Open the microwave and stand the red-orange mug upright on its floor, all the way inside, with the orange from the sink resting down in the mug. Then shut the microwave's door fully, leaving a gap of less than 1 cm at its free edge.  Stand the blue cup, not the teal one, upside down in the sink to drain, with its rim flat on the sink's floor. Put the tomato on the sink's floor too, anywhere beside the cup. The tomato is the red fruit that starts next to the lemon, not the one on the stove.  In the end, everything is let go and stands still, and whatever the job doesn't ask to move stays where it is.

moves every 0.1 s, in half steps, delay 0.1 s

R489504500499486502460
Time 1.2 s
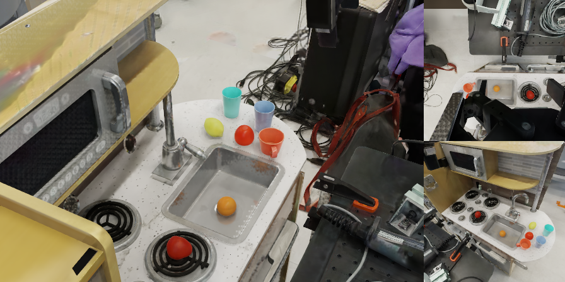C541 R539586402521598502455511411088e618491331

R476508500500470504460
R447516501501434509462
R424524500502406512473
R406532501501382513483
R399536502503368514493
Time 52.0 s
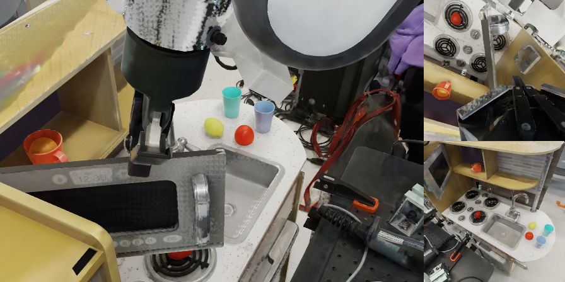C541 R478599349477597498508500400000e602490339

R503566573499514506500
R490540605501524513500
R482520623500530520500
R468510625500534524500
R460506624500538526500
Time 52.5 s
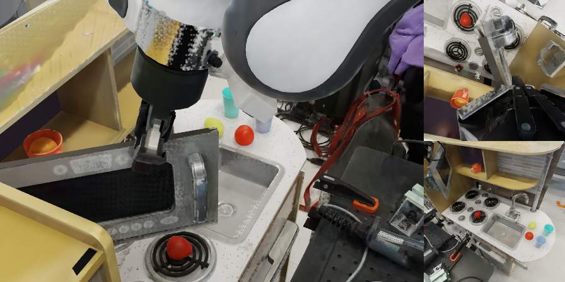C541 R476608364471596503495502400000e595491341

R444506615500542526500
R431506610502544527500
R419506598502542525500
R413506591506538522500
R417508576505532518500
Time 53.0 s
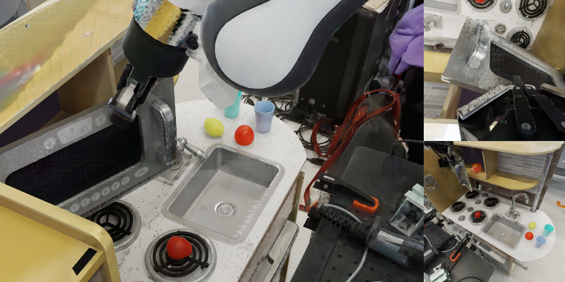C541 R465608385457589514470500405000e586493343

R425506563507526514500
R437506545504518511500
R447504532503514508500
R458502526502510505500
R466500523503506503500
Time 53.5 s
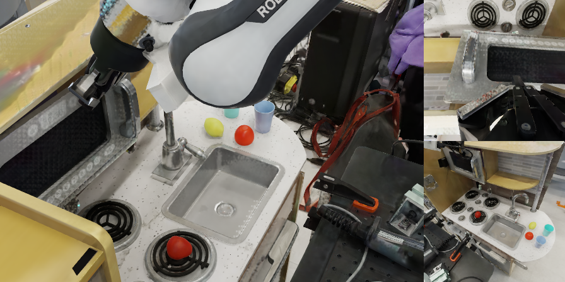C541 R454608394453585523456500410000e575497345

R475500518
R481500514
R487500510
R500500500500500500500
hold
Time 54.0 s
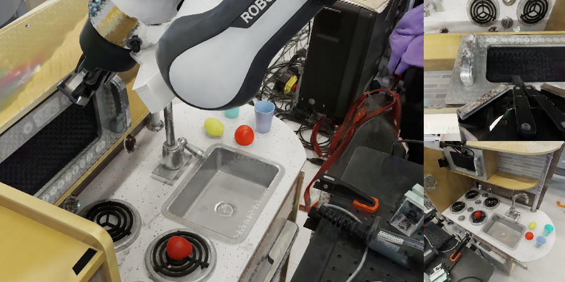C541 R451609395452585524455500411000e572499344

R503500499
hold
R519500495500500500540
R539500491500500500540
R576500485500500500540
R613502479499498497540
R627504489495496496540
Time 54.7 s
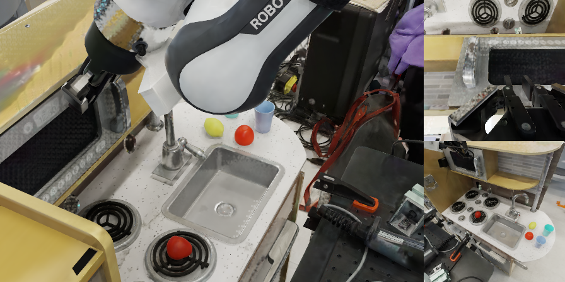C541 R454609395453584525455501411028e573498344

R626506500492494492533
R617512526492488488523
R609520551491484485514
R614532575490478478500
R617540587490474474500
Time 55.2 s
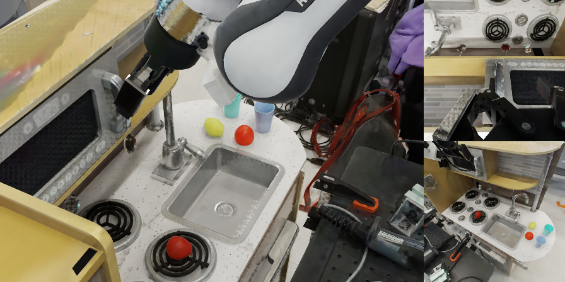C541 R472613402457587522457502410066e582495345

R621546598488470473500
R619544603486468472500
R612546609486468472500
R607552616486468472500
R590568619490468474500
